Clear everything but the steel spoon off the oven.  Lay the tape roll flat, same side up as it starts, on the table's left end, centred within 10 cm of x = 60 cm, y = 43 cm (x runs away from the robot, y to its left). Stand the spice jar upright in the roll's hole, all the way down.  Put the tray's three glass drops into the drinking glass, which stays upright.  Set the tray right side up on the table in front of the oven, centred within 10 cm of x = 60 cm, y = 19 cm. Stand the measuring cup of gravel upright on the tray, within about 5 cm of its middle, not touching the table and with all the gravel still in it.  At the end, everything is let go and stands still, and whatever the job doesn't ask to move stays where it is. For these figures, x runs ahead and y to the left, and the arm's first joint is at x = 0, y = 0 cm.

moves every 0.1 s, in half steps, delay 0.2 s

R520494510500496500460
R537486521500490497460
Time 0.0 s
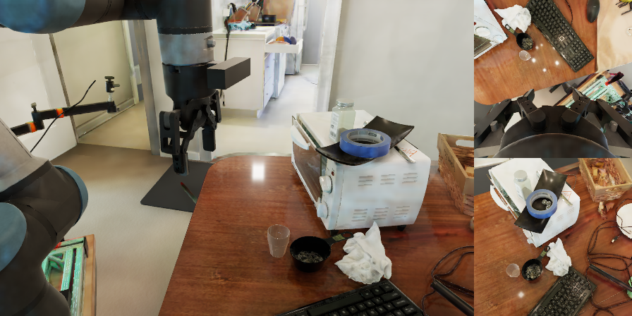C527 R481566368501600499462500408085

R577472542501480496460
R609460562501472493490
R643450580501466493464
R667444594499462492479
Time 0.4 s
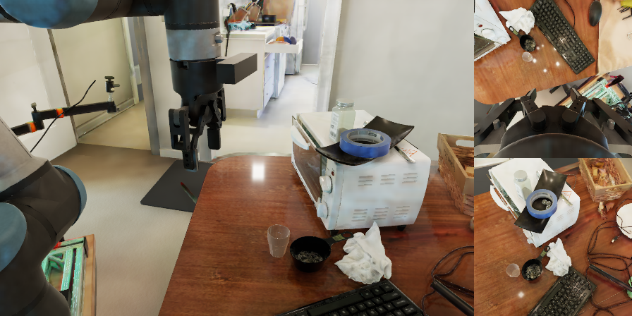C527 R485564370502600499465500406069

R684442605499458492493
R694442609500456490495
R700446614500454490500
R701450615499452489500
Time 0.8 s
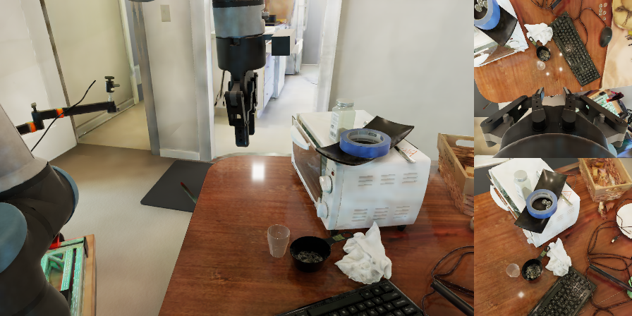C527 R504557380505600500480501402041

R703460617499448489500
R705466618500444487500
R695478611500444487500
R686488606500444487500
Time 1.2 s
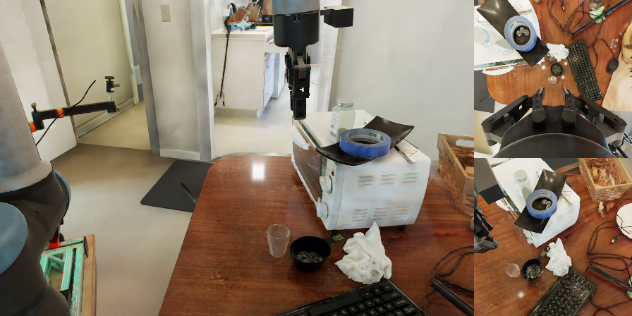C527 R528551393510599501499501400040

R654498589500452490500
R623504573499460492500
R582506551499472494500
R550506531500482497500
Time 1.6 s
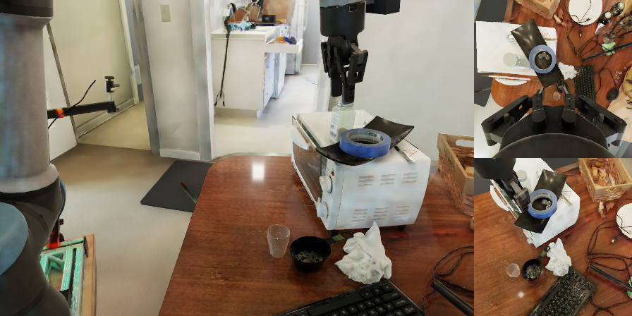C527 R551548405515599504522501402040

R527506518500490497500
R513504510
R505504506
R502504504
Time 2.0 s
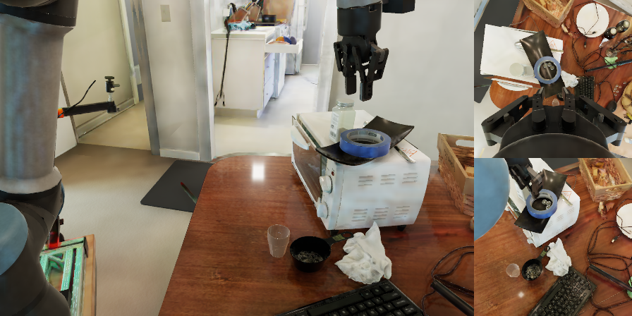C527 R558549410516599505530500405040

R500504503
hold
hold
hold
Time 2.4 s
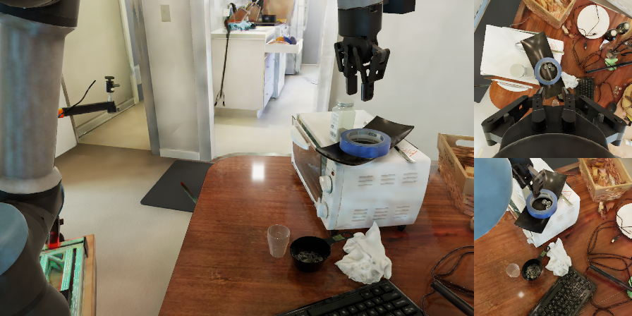C527 R559549410517598505531500405040

hold
R511520496
R522540494
R543570490500500503500
R559594485
R569612483
R572624482
R561616484
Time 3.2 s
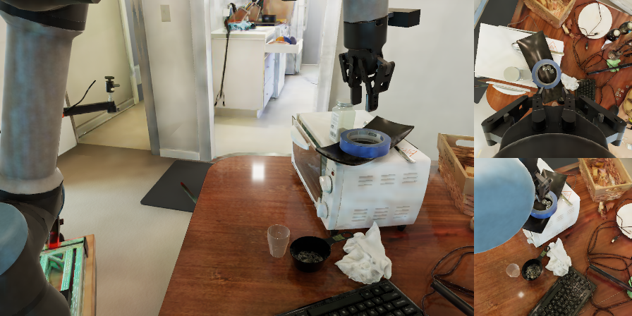C527 R563556410516599505532500405040

R548608487
R535588491
R522570494
R514552495
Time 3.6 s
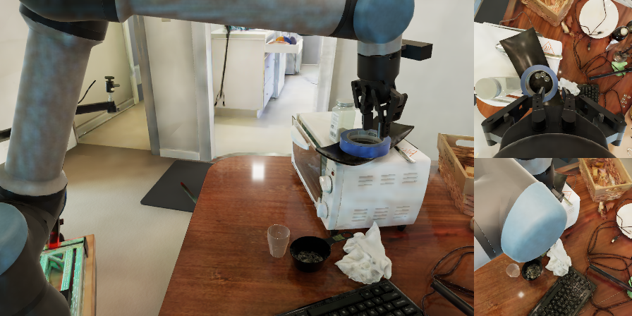C527 R571570409516599505532500405040

R509538495
R506530495
R506524495
R504514495500502500460
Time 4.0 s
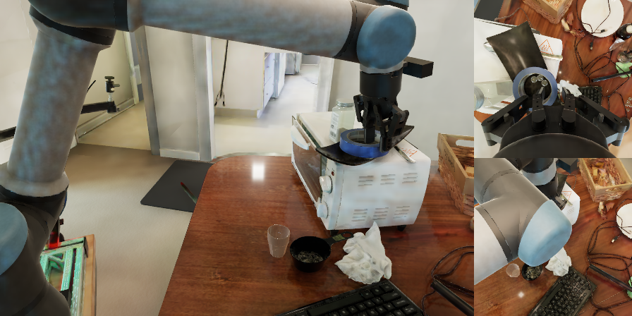C527 R573576409516599505532500405040

R504506495500502500460
R502500494500502500460
R502496494
R501496496500500500469
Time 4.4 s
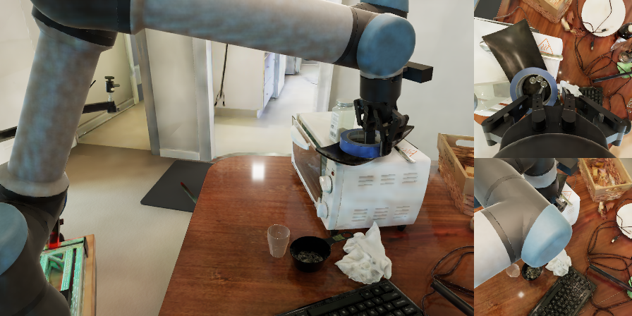C527 R573578409516599505532500405036

R501496496500500500484
R502496494500500500484
R502496494500502500484
R502496494
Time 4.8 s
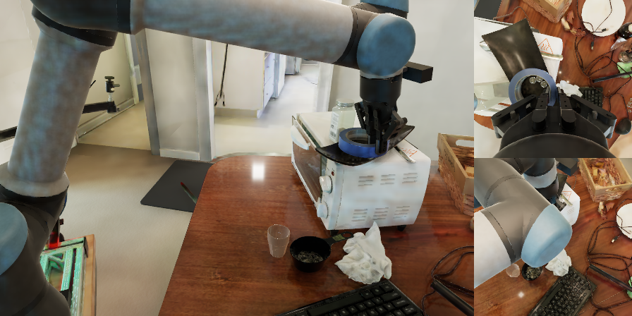C527 R573578409516599505532500405016

R504496495
R502496497
R501496498
hold
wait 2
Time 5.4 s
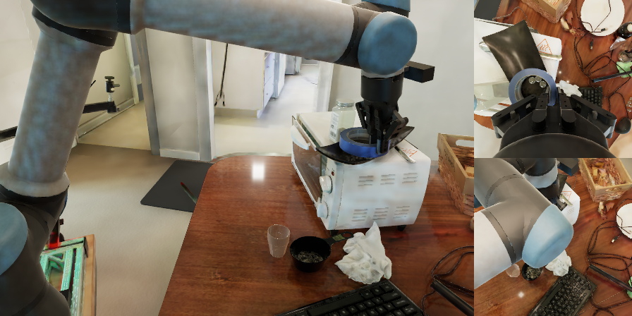C527 R573578408516599505531500405016

R500476497
R501450496
R475432463500496500490
R449420432500492500490
R400438450500486500490
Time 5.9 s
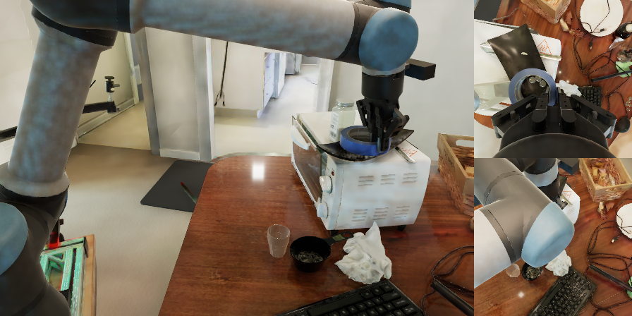C527 R573576408516599505531500405016

R356460477500482500490
R334486541500480500490
R325504595500480500490
R326516636500480500490
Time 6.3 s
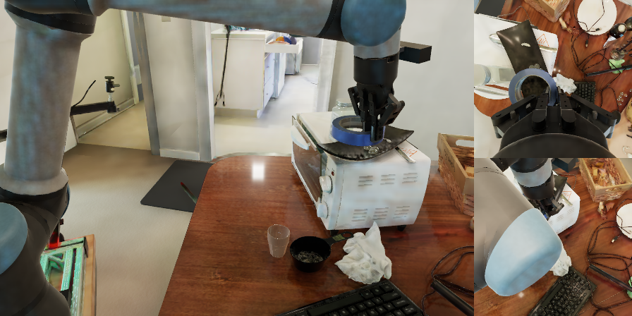C527 R564568402515599506535500406016

R330522661500480500490
R336534676500480500490
R341544683500480500490
R356566687500480500490
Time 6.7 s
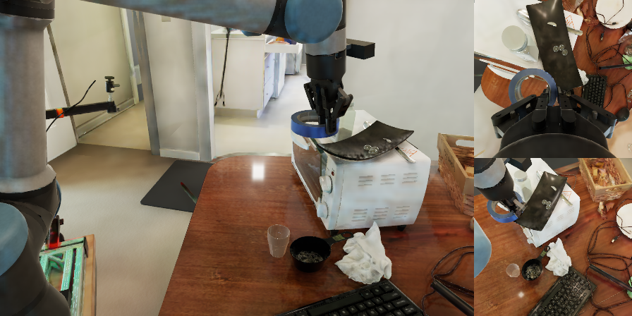C527 R544569416515599507542500409016

R368584691500480500490
R389608690500480500490
R406630687500480500490
R430652679499480502490
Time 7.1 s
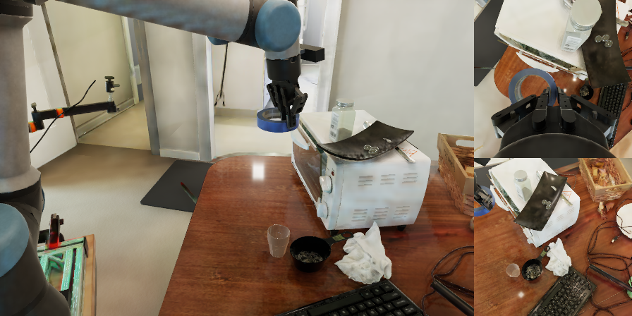C527 R527575438515599508549500413016

R448670672499480502490
R465682665499480502490
R476690661500480500490
R483688646500482500490
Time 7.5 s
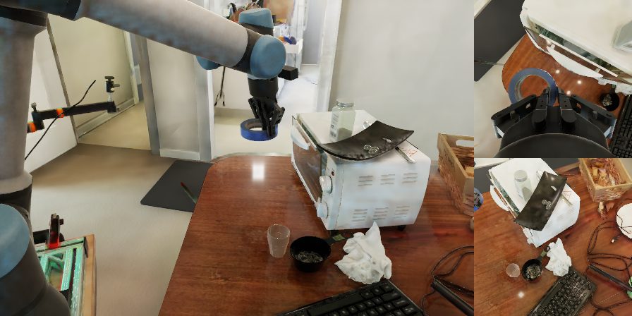C527 R518592459514599509556500417016

R487684631500482500490
R490662601500486500490
R491642574500490500490
R493612548500494500490
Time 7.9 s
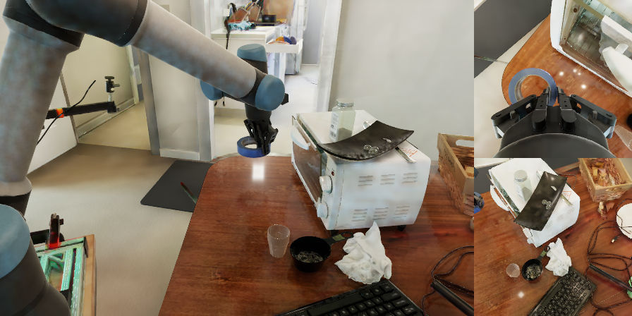C527 R517613477513599510562500421016

R492588529
R494564518
R494548511
R495536506
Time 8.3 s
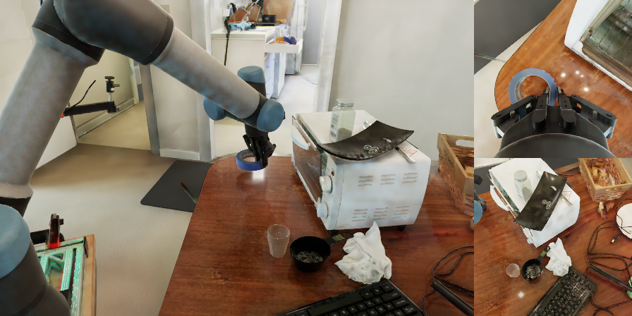C527 R516627484513599511564500423016

R495530504
R493522502
R493518502
R492514501
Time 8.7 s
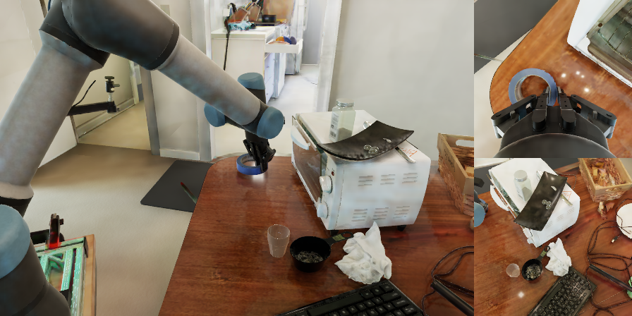C527 R516631484513599511564500423016

R492512501
R492510501
R492510501
R492508501
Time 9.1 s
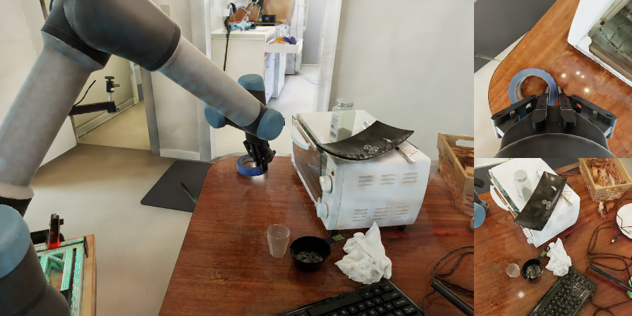C527 R517632485513599511564500423016

R494506501
R497504500
hold
hold
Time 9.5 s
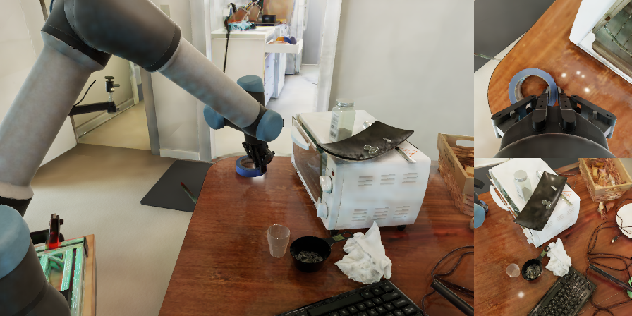C527 R516633485513599511564500423016

hold
hold
R500498500500500500534
R500498500500500500534
R500472500500500500534
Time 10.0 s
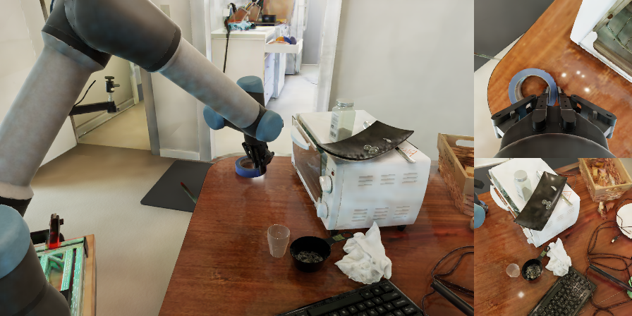C527 R515634485513599510564500423016

R501448498500500500534
R502400484500504500540
R503358467500508500540
R505324438500514500536
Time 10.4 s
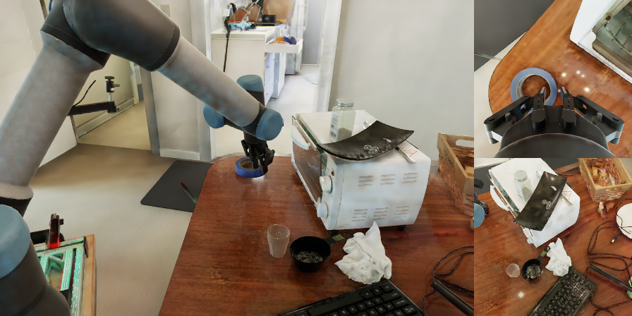C527 R515632484512599510564500423041

R506302414501518498535
R514290394501524498530
R518288382501528498519
R541292375500532500505
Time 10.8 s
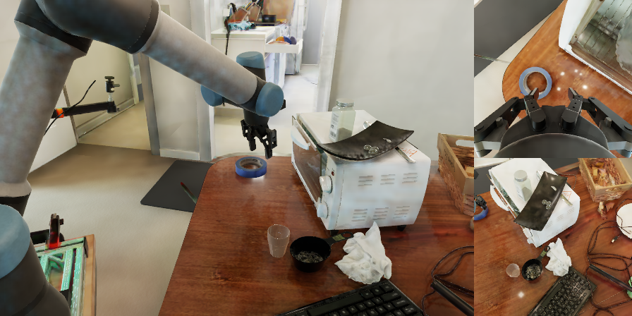C527 R515613479513599510561500421073

R561296373500534500500
R590308375500532500500
R613314377501532498500
R637328381501530498500
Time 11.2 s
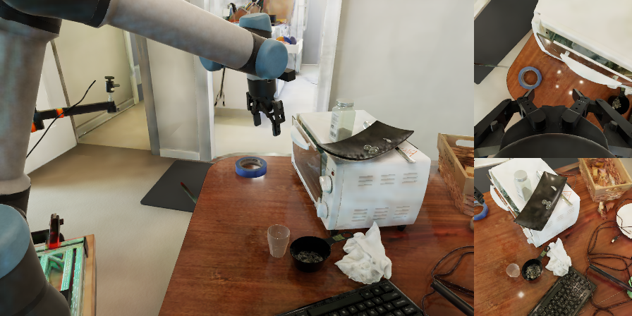C527 R520589465514599508551500414085

R652336385501528498500
R658354394501526498500
R659370403501524498500
R637398421500518500500
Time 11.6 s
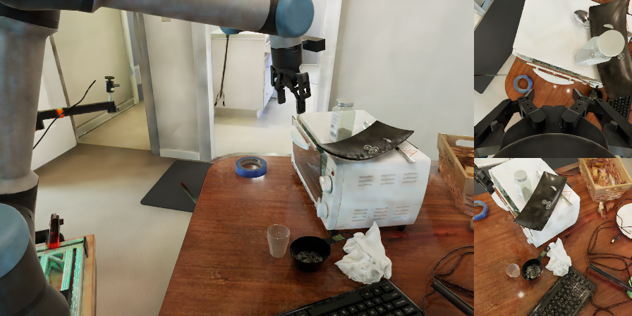C527 R535569451515599506540500408085

R615420437500516500500
R579448457500510500500
R549468472500506500500
R528482484
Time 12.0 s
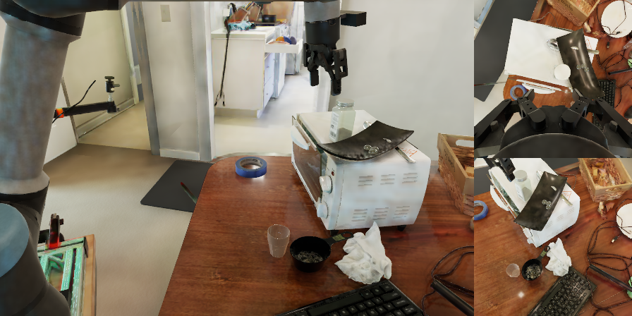C527 R551556442515599505533500405085

R515492491
R508496493
R505498496
R504498495
